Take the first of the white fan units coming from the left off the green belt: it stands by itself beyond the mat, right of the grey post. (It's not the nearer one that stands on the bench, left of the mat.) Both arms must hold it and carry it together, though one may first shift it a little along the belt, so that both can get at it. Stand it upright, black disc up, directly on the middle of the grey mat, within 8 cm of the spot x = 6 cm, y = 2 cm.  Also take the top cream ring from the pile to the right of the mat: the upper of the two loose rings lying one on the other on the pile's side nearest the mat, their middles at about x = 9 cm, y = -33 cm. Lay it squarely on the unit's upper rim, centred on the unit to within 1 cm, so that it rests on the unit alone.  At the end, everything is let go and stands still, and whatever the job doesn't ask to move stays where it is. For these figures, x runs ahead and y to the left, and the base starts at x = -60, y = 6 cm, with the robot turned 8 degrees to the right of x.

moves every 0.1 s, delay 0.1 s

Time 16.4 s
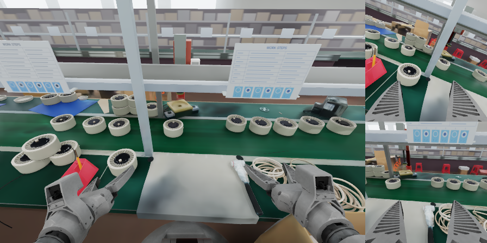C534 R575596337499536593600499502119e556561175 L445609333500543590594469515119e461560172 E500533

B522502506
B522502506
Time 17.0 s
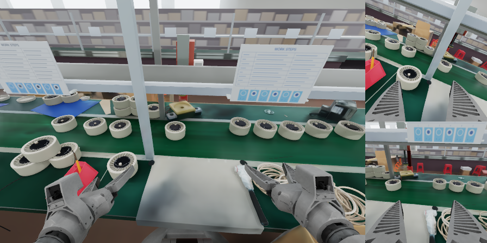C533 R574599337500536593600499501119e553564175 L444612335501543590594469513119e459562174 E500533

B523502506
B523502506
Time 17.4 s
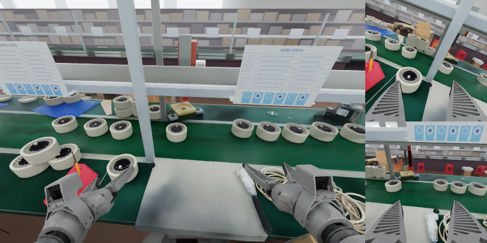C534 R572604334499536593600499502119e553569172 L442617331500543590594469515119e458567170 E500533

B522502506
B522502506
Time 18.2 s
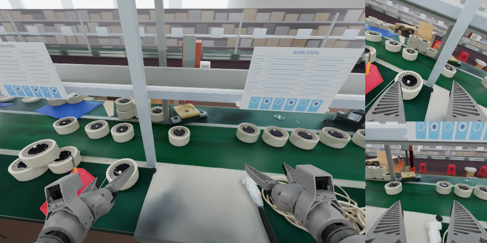C534 R572599334499536593600499501119e551564173 L441612331501543590594469514119e456562171 E500533

B522503506
B523503506
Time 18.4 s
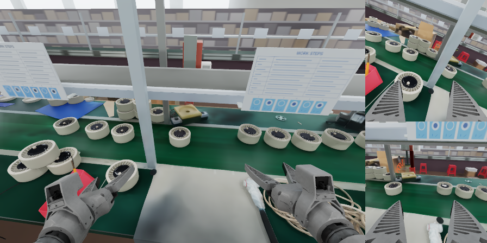C533 R572598335499536593600499501119e552563173 L442611332501543590594469514119e457561171 E500533

B523502507
B523502507
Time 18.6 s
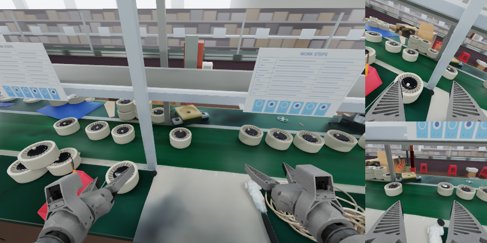C533 R573597336500536593600499501119e552562174 L443610334501543590594469513119e457561173 E500533

B522502507
B517502504
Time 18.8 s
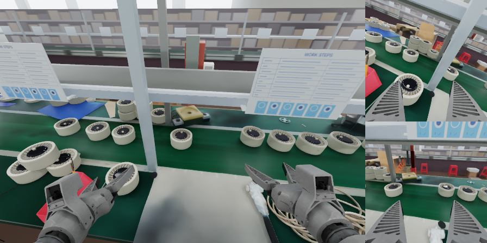C533 R571601335500536593600499500119e548566174 L440614334502543590594469513119e454565173 E500533

B512502502
B507501501
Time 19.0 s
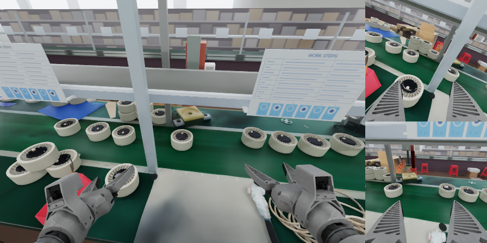C533 R571597336499536593600499501119e551562174 L441610334501543590594469514119e456560173 E500533

hold
hold
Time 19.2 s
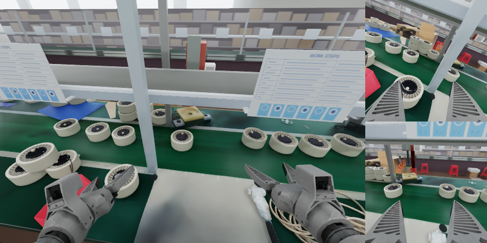C533 R571597336499536593600499501119e551562174 L441610333501543590594469514119e456560172 E500533

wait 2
R497504507501498497492 L506502504500502504491
R495507514501495494492 L513504508499503507491
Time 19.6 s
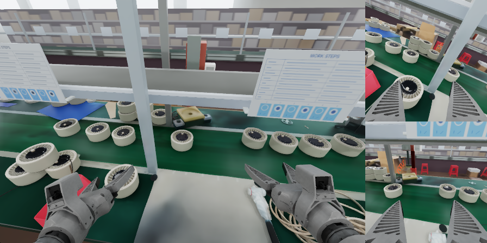C533 R571597336500536593600499501119e551562174 L441610333501543590594469514119e456560172 E500533

R489514530503489487470 L527509518499507515470e457525514
R485520543504485482474 L537514525499510522475e448540528
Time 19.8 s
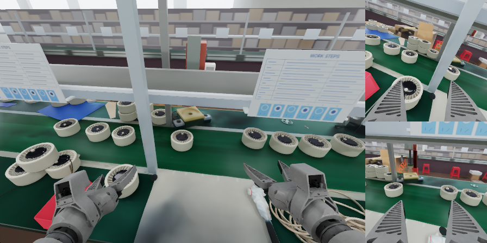C533 R570599340497535594600493506103e555568177 L444611336500544590596476512102e451564174 E500533

R480523552505483479461 L546516531498513526461
R479523555506482478475 L546516534498512526475
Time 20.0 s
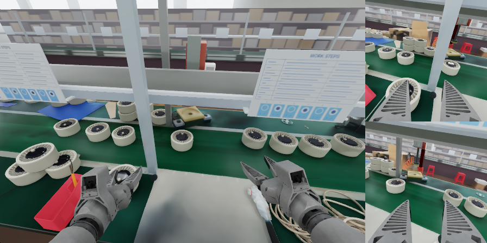C533 R566604348492533594597480516075e564577184 L452615341499546589600493505075e442572180 E500533

R477522555506481478460 L543515538499512527460
R477522554506481478475 L540516540499513528475
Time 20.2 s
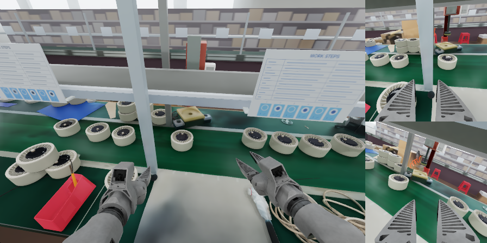C533 R562610358485532594590465527046e573585194 L461618347498547588599511496046e435584193 E500533

R476522554506481477460 L536516543499512528460
R477522554506481477475 L533516546500511528475
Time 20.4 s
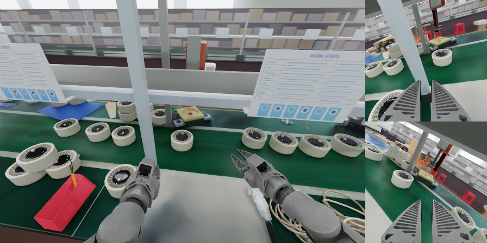C533 R557615368477532592579451536016e582591205 L469622354497549587595529487016e432594209 E500533

R477522554506482477492 L528517549500511528492
R478522554506482477500 L524517551500511528500
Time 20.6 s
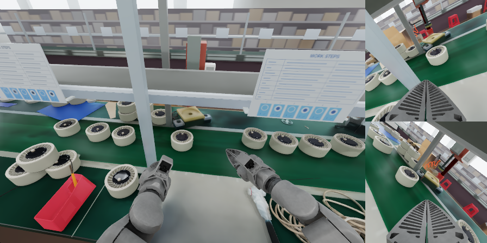C533 R551621378470533590565438544000e589594217 L476626362495549587586546479000e431600228 E500533

R478520554506482477500 L519518553500511527500
R478519555506482477500 L515519555499511528500e505493582
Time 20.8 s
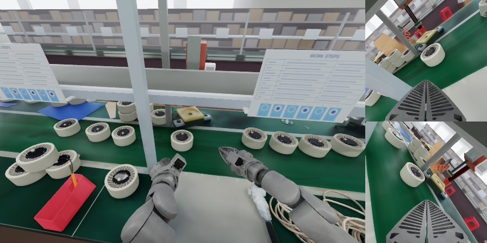C533 R547626385466534587553430548000e592595227 L481630368494549587577558473000e431602242 E500533

R477518555506482478500 L506519557499511528500e505486576
R477517555507483478500 L504521557499511527500
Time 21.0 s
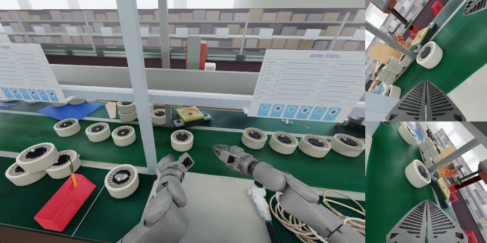C533 R539634396459538583530420552000e595596244 L485636381491549587558573465000e431600261 E500533

R477516553507483479500 L493519556500510527500
R476515551506484480500 L486517555500510526500
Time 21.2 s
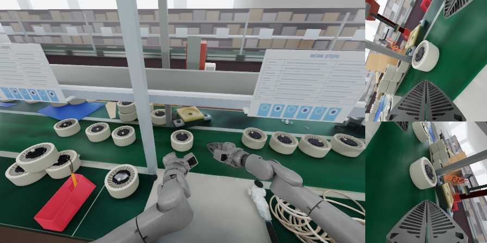C533 R534640405455542579510415551000e594595258 L486641391490549587540582459000e432596275 E500533

R482507539504488485500 L486509543501507519500
R487500528503492491500 L488503530501504512500e503492515
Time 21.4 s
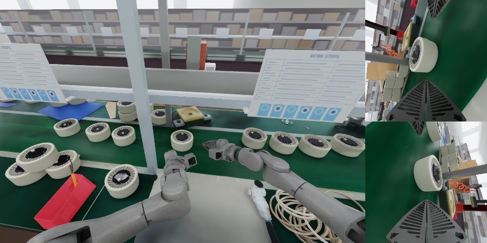C533 R530644411453545576496413549000e592594267 L485645398488548587526586456000e432592283 E500533

R493500514502496496500 L496502513500503506500e503500501
R497499505 L502505502
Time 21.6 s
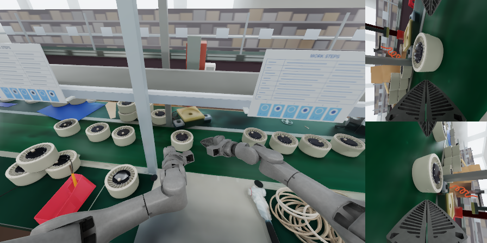C533 R528644417451547574487413547000e590592275 L481644406486545588516589457000e432589287 E500533

L502504498
R498502499 L501502499
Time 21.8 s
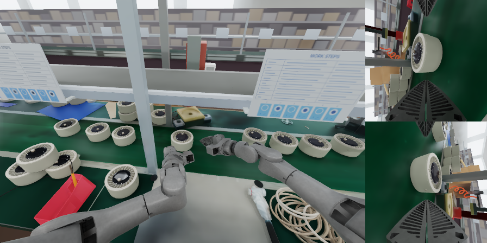C533 R528643418451546574487412546000e589592276 L482644406486546588515589456000e432590287 E500533

R498502499 L501502499
R499502499 L501502499
R499502499 L500502499
hold
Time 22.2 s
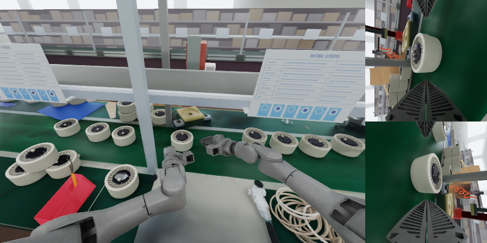C533 R527644418451547574486412546000e589592277 L482645406487546588515589456000e432590287 E500533

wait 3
R498503508 L497502508
R495505516 L494504516
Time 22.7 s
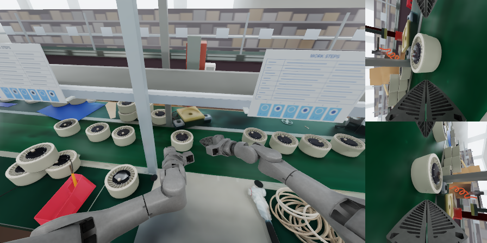C533 R527645418451547574486412546000e589592277 L482645406487546588515589456000e432590287 E500533

R490505529 L490508528
R486506538 L489509537501499499500e509498506
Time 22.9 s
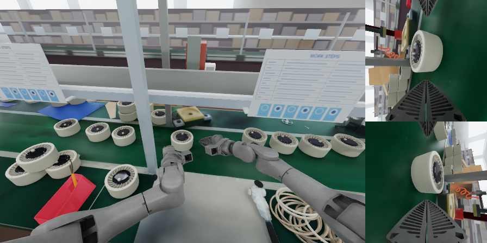C533 R526647422451547573486413547000e586591281 L480647410486546588515589456000e432589288 E500533

R483504537500501500500 L492508538e513497508
R482501533 L499509532
